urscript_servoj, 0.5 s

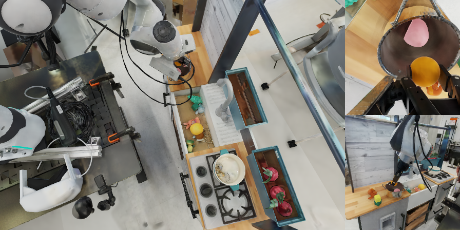R joints 15 53 -1 -100 53 169 -73, 670 154 92, 29 23 -93, -59 80 2, 40. Camera 450 -341 883, 11 30 -95, 93 -35 0
servoj([0.2625, 0.9270, -0.0105, -1.7522, 0.9230, 2.9435, -1.2672])
rq_move(139)

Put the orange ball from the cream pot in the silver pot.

servoj([0.2779, 1.1356, -0.0203, -1.5343, 0.8967, 2.9424, -1.2553])
rq_move(239)
